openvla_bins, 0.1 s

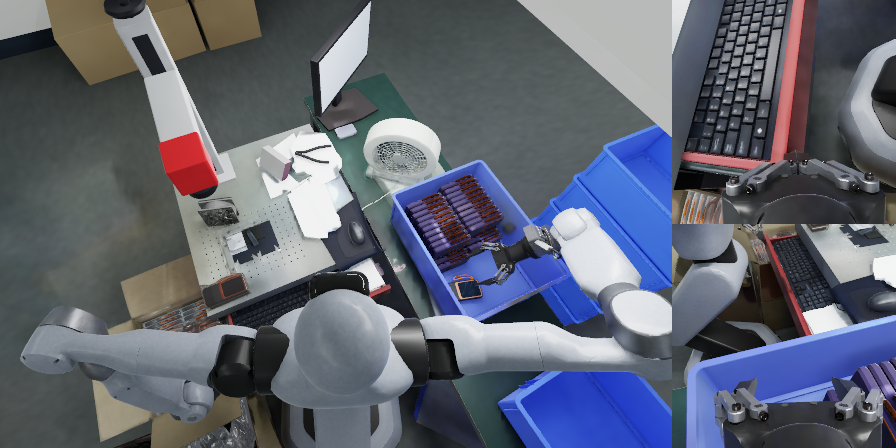R 406 140 1078, -65 44 62, -15 -88 46, 85. L -303 441 1214, 22 -3 98, 52 85 -9, 0. Camera 1214, -1 -46 -89

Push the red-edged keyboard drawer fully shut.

128 128 128 128 128 128 244 125 121 131 130 129 127 0
